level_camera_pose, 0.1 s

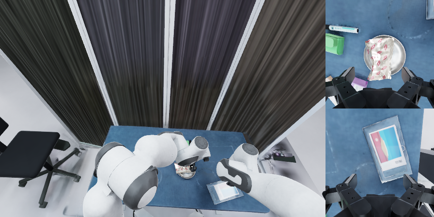R 419 964 363, 0 100 0, -8 0 -100, 85. L 202 980 459, -1 99 17, 15 17 -97, 85. Camera 1121, 2 72 69, 100 -3 0
R605741341500600500492500400085 L551745365499599517515517403085

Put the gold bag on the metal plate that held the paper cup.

L549744363497599515514515402085
